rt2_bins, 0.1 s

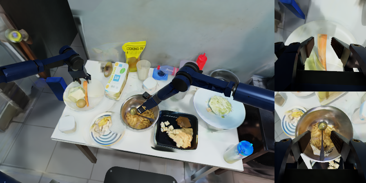R 458 45 147, 15 42 -90, 83 -55 -12, 50. L 637 443 49, 21 6 -97, 29 -96 0, 43. Camera 17 -1 931, 56 9 -82, 16 -99 0

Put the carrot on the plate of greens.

0 128 128 128 128 128 128 80 128 128 123 128 128 128 112
